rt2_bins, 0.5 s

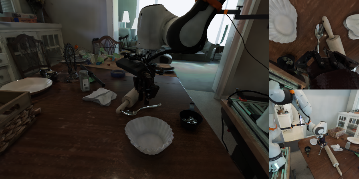R 521 21 49, 1 0 -100, 75 -67 1, 38. Camera 452 530 334, 19 -89 -42, -97 -23 5

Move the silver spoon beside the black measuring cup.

0 128 128 128 128 128 128 145
